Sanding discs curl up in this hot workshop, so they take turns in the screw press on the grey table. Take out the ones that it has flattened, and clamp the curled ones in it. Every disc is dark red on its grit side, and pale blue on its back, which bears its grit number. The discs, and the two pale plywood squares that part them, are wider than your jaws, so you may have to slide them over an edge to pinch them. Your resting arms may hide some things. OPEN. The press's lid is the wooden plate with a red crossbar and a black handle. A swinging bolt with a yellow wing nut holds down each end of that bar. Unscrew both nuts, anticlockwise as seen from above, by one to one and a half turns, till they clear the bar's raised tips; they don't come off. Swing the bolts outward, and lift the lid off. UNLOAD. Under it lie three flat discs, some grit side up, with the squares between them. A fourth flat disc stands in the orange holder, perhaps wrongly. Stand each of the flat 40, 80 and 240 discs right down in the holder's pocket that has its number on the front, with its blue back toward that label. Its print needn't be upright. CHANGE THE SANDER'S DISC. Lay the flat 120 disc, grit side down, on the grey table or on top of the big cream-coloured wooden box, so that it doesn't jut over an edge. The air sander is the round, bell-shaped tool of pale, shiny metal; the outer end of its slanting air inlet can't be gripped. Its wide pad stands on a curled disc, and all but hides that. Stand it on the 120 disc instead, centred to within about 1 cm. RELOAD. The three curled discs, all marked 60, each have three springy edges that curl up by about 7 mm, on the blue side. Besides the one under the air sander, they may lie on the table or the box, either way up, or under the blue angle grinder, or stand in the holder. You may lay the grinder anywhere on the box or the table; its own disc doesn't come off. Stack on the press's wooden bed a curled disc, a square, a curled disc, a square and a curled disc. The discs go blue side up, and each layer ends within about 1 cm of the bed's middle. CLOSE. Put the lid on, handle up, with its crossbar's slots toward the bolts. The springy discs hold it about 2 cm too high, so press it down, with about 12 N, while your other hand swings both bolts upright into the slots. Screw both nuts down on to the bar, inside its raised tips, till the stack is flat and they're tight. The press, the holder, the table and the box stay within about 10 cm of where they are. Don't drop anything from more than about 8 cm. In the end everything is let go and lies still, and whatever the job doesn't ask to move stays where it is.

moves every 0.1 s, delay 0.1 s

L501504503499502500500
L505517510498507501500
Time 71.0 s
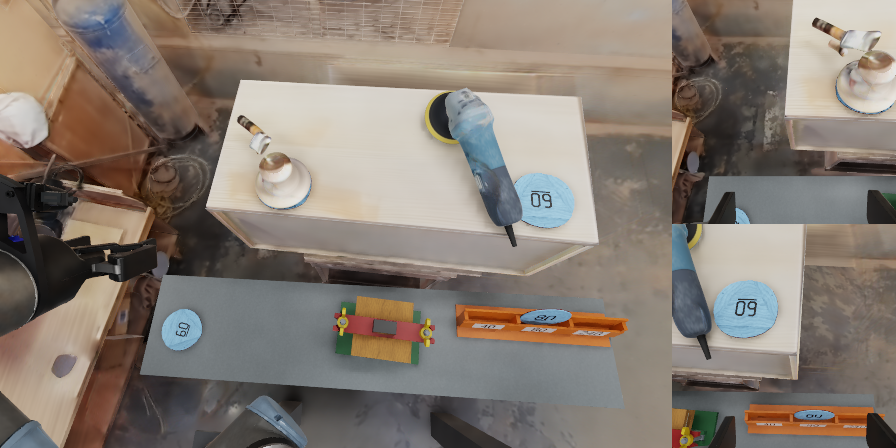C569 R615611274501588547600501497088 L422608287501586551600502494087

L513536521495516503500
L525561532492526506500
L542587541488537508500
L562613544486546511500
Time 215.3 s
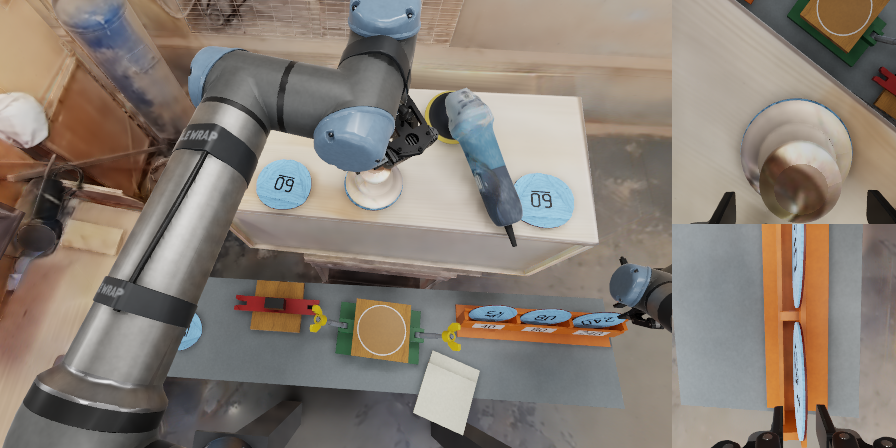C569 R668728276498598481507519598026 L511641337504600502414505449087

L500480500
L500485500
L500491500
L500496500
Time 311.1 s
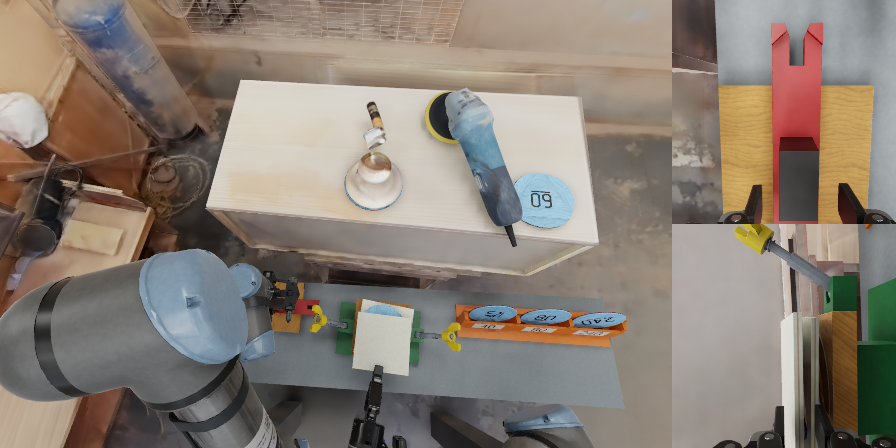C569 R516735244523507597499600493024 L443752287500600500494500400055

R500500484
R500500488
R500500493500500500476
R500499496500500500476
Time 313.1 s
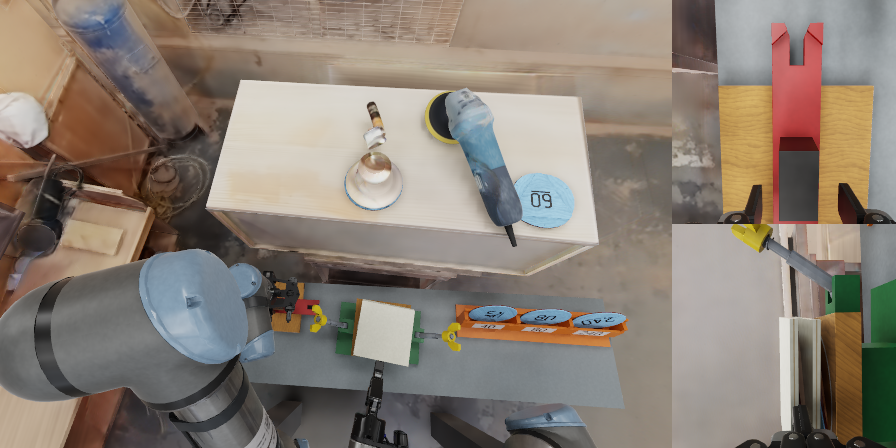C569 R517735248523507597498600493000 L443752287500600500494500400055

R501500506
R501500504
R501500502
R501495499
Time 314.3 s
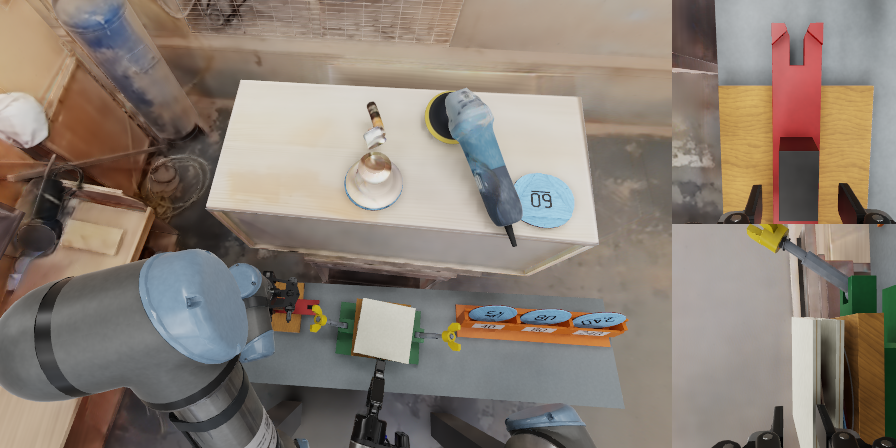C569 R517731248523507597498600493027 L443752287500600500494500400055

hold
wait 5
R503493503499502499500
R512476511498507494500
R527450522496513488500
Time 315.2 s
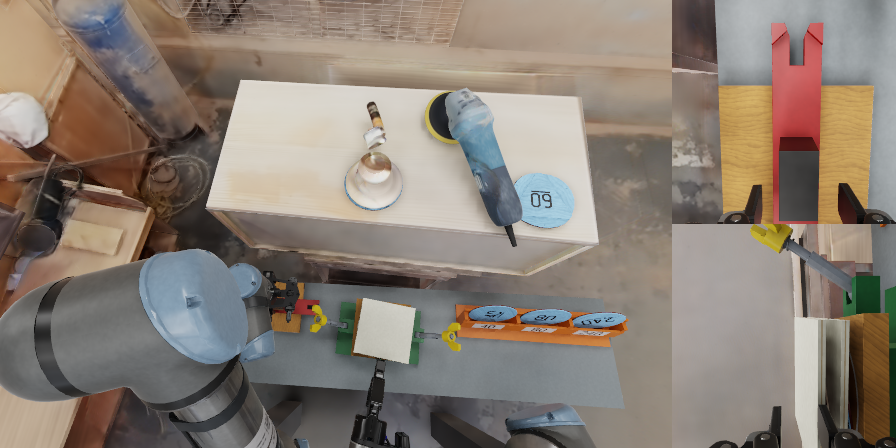C569 R517730248523507597499600493028 L443752287500600500494500400055

R547423533494521481500
R568400541491527476500
R559416534492523480500
R572409534490525479500
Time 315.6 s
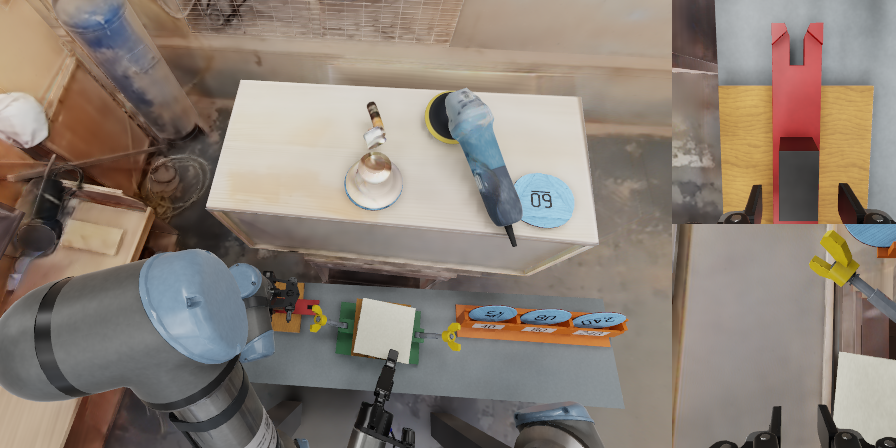C569 R526714255538507592511599488028 L443752287500600500494500400055

R580409531488525479500
R583412527487524480500
R573427520489520484500
R553450513492514489500
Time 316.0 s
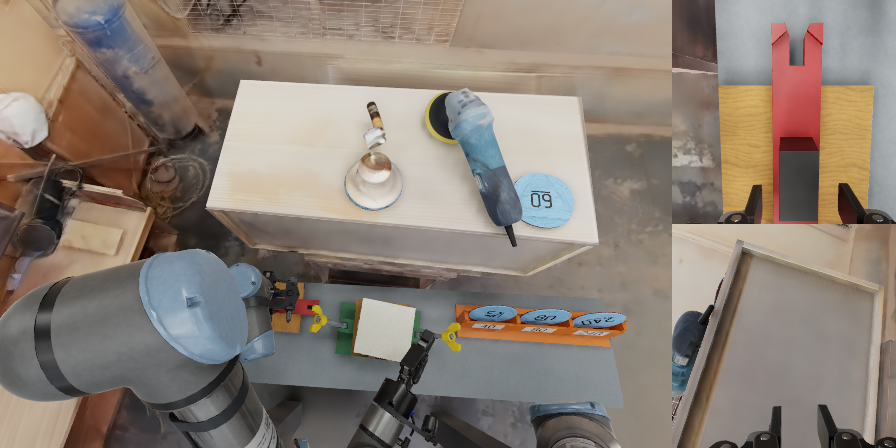C569 R544692263557507582524594476028 L443752287500600500494500400055

R533470507495509493500
R518485503497505497500
R509493501499502498500
R504497500
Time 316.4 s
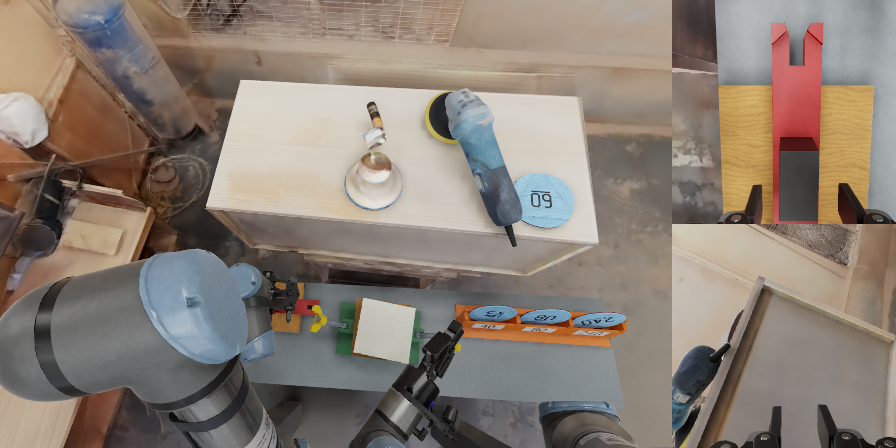C569 R554683265565506576528591468028 L443752287500600500494500400055

R502499500
hold
hold
hold
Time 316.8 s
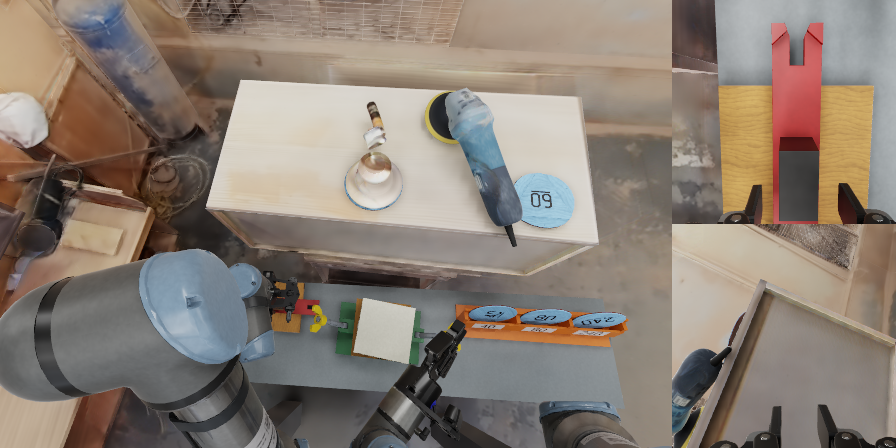C569 R555682265566506575529590468028 L443752287500600500494500400055

R499500501499502501500
R500498503497507504500
R501495508493515508500
R502489514489523514500
R503480522485531520500
R506469532481537527500
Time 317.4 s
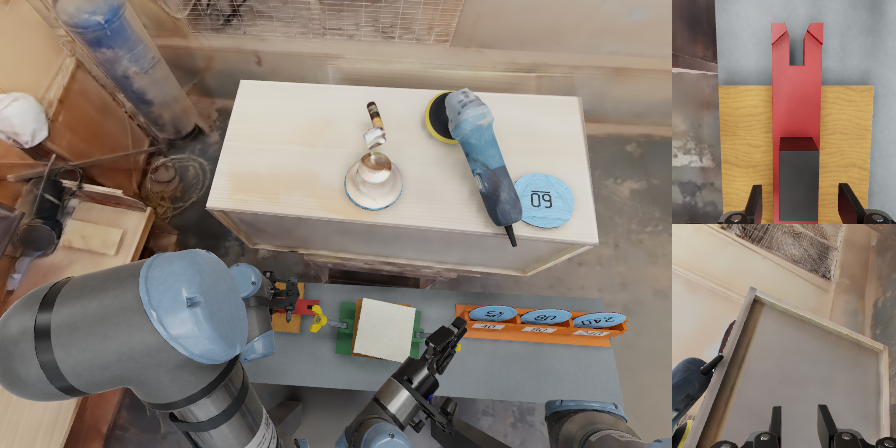C569 R555681267573513567520590461028 L443752287500600500494500400055

R509454543479541534500
R515437554479541540500
R524419564481540545500
R535401570485536549500
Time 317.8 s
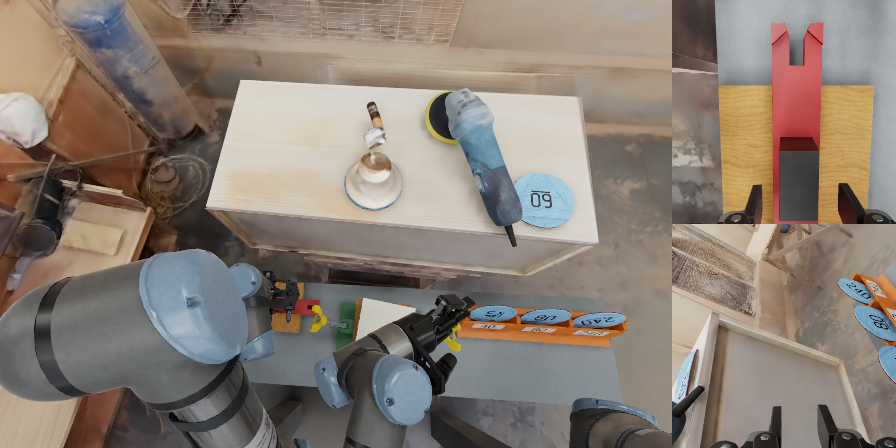C569 R558672276583542536482582446028 L443752287500600500494500400055

R531418556491526538500
R541407555496522539500
R550400551500518538500
R541419539502513529500
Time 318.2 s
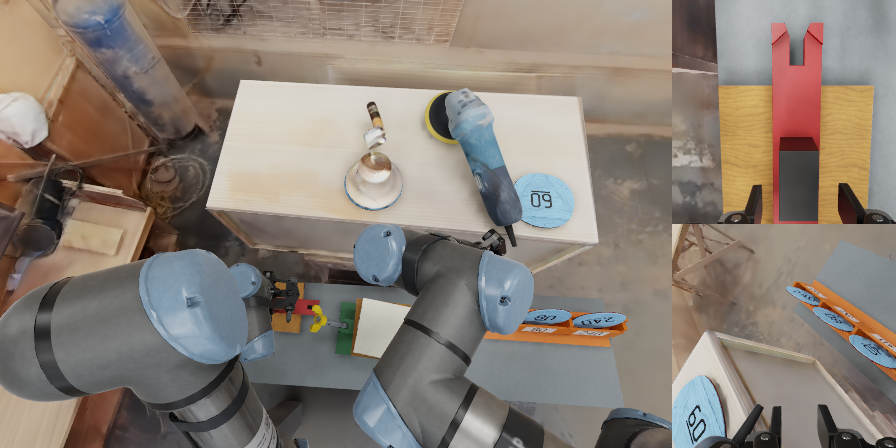C569 R565651290569572510442563448028 L443752287500600500494500400055

R548412536504512529500
R551413530506510527500
R550416525507508524500
R543430519507506520500
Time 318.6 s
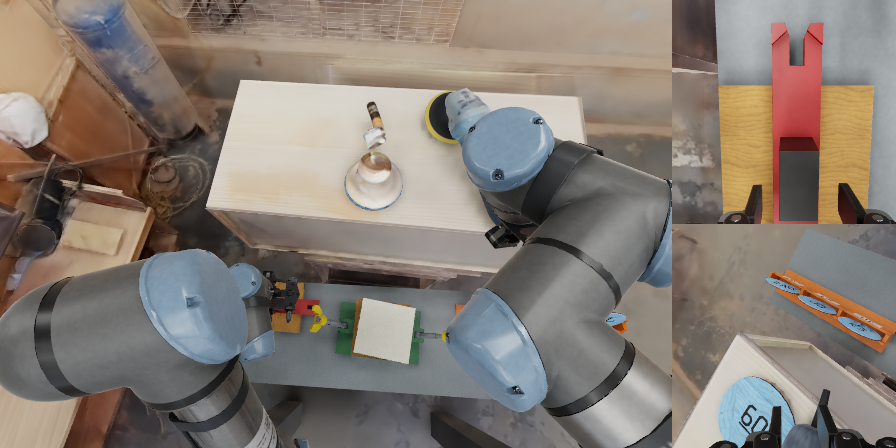C569 R576631300550587505423547457028 L443752287500600500494500400055

R530451512506504513500
R518470507504502508500
R509484503503501504500
R504492502
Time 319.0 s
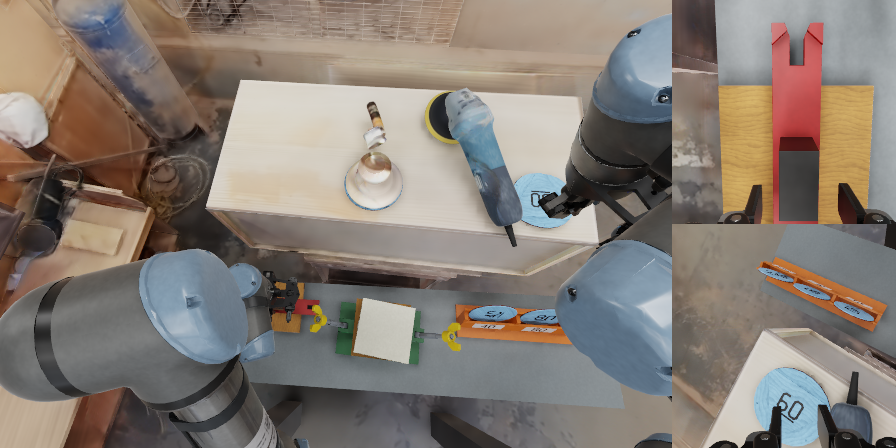C569 R585617303538592507415538462028 L443752287500600500494500400055

R501495501
R500497501
R500498501
hold
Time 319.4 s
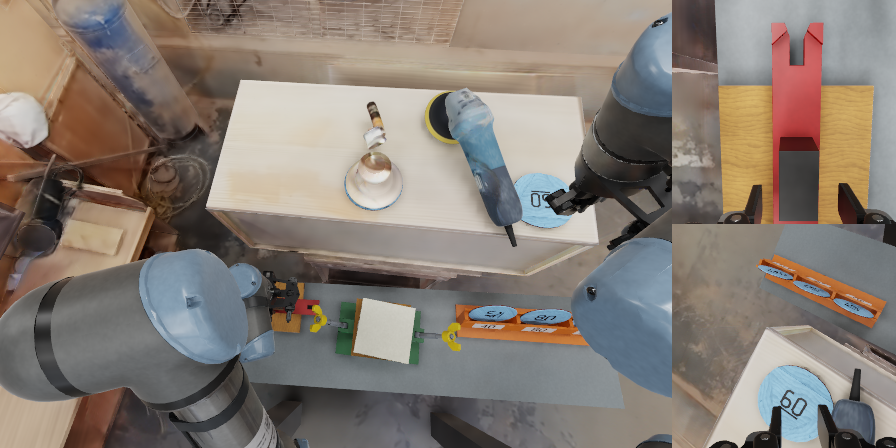C569 R586616303537593508415537463028 L443752287500600500494500400055

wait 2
R499509508499503502500
R500530530500511508500
R503561560500522516500
R513592589501532524500
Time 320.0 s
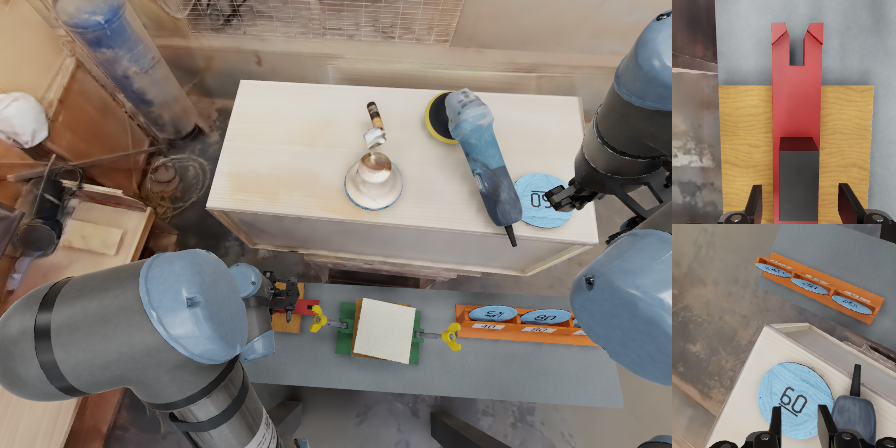C569 R586618306535593507413535466028 L443752287500600500494500400055

R514581578501528521500
R527593589502532523500
R536593586503531523500
R532574567503524517500
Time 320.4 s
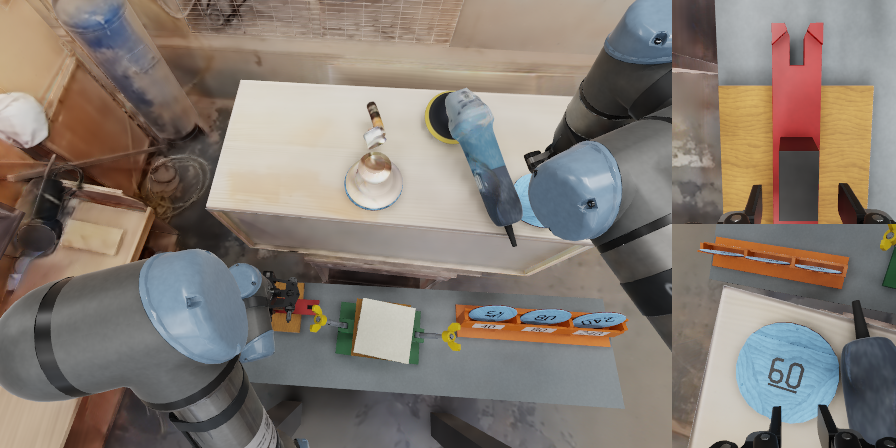C569 R589638326518598502402518489028 L443752287500600500494500400055

R530562554503520514500
R521541534502512509500
R513525520501507506500
R507515511500504503500
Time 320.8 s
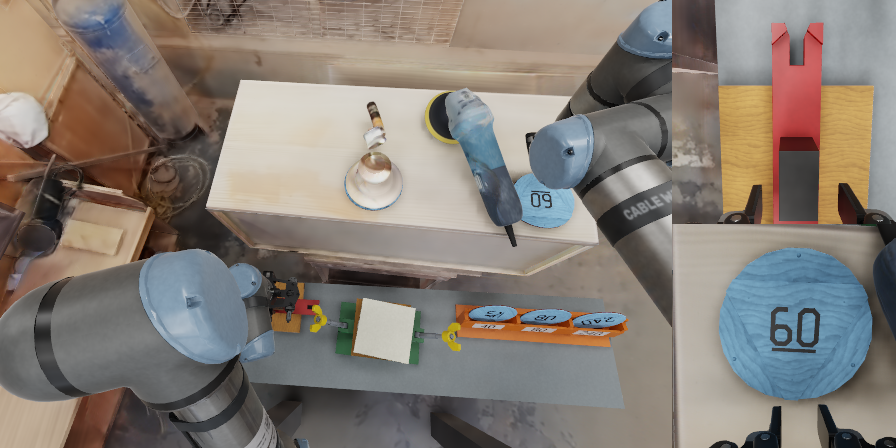C569 R596653340506600502400506507028 L443752287500600500494500400055

R503508505
R501505502
R500504501
R500503500
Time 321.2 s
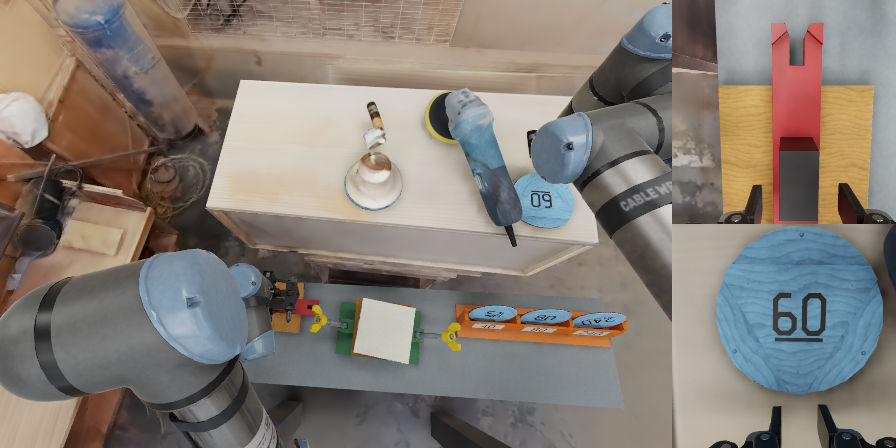C569 R597655342504600502400504509028 L443752287500600500494500400055

hold
hold
hold
hold
